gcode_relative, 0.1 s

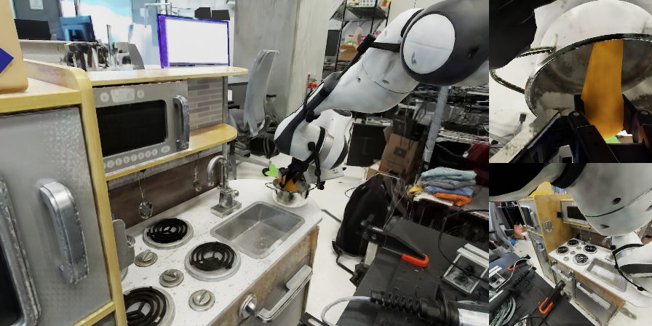R 722 -404 119, 49 -18 -85, 33 94 0, 34. Camera 248 400 552, 59 -71 -37, -76 -65 4

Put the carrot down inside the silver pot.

G91 G1 X0.0 Y0.0 Z0.0 A0.0 B0.0 C0.0 S0.0
